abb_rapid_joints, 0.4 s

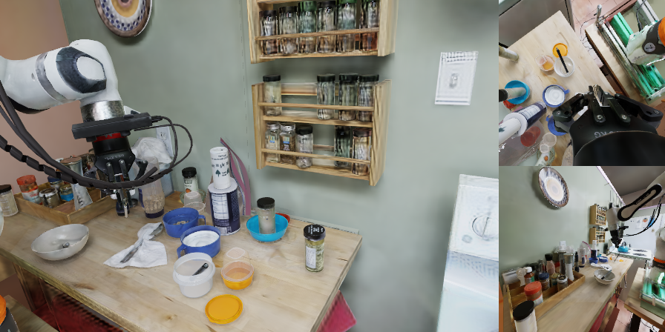R joints 17 -28 -6 -154 -18 113 -35, 318 0 211, -16 -26 -95, -83 56 -2, 13. Camera -81 -607 528, 77 53 -35, 54 -84 -7
MoveAbsJ [16.5,-28.1,-6.1,-154.2,-18.0,113.0,-35.5], vmax, fine, tool0;
g_MoveTo 12.6;

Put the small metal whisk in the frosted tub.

MoveAbsJ [13.1,-22.8,-9.0,-148.8,-21.9,110.1,-39.9], vmax, fine, tool0;
g_MoveTo 0.1;
